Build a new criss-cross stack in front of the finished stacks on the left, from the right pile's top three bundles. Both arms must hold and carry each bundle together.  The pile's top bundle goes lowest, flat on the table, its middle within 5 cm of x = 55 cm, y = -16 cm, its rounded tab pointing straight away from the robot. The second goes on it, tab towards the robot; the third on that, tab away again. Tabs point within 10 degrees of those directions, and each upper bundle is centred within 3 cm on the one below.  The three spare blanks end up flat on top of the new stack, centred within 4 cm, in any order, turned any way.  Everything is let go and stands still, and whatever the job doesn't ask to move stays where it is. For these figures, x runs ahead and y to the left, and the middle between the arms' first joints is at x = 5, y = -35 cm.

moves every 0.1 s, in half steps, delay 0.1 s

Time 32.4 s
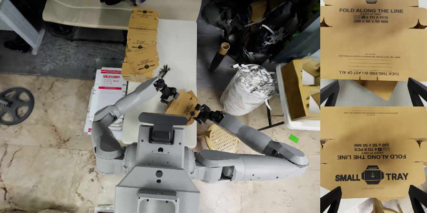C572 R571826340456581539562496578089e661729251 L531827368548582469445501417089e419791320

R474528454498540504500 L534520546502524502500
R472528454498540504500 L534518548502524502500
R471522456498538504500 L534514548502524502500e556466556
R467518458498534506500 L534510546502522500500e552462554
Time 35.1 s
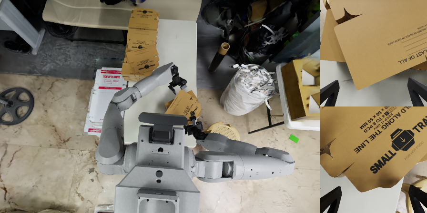C572 R562838323485580559597500524089e656745249 L545837389532584456417501444089e447775343

R496550504500500500493 L499552492500500502495e510502499
R495532508500500500495 L499532488
R495514512 L505508490
R498496522504500500500 L506506479498502500500
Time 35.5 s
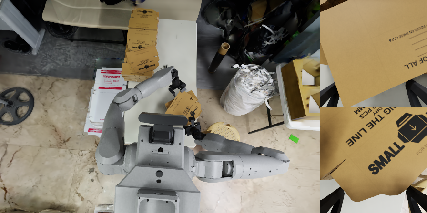C572 R561845324485580558597500524082e655750250 L545845387530584456417500444084e448775342

R500488530506500500500 L510508471496504498500
R501478542510498499500 L519504462494504496500
R500468556516498499500 L530504448490506495500
R499456570522502502500e496510500 L539502433485508493500
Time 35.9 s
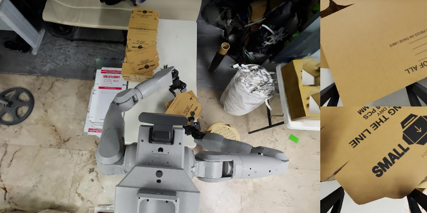C572 R561845325485581557596499526082e654751250 L546845386531584456417501444084e448776342

R498446580526504504500e496512500 L546500420483508491500
R498448576527506506500 L546500422483508493500e511508493
R496444579529506506495 L546494426485508491495e512504497
R494438583531506506495 L551488430485508489495
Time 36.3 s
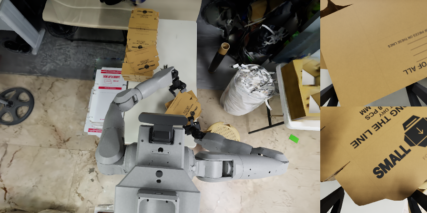C572 R560845326484579559596500527081e654751249 L545845387530585457417501444083e448776342

R500500500500500500500 L500500500500500500500
R500500500500500500500 L500500500500500500500
R499488516 L510496495
R497488516506500502500 L510496493
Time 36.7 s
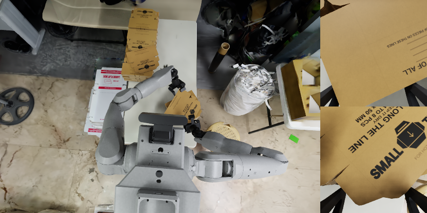C572 R561843329486578561597499524078e654752249 L544845389530586458418501443080e448775342

R497490514 L509496491
R497490514 L509496491
R500502506500496500506 L506494504496498496507
R502512498494494500506 L503494514494496496507
R500508502494494500500 L505496508496496498500
